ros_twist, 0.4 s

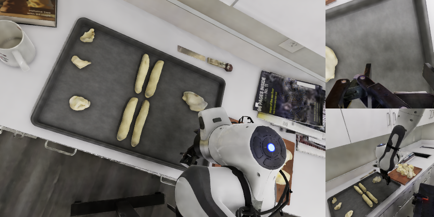R 460 -98 106, 6 -8 -100, -79 60 -9, 80. Camera 449 200 724, 19 -32 -93, -7 -95 32

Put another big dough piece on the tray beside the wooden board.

twist: {linear: {x: -0.048, y: -0.111, z: 0.007}, angular: {x: 0.01, y: -0.05, z: -0.05}}
gripper: {position: 0.080}
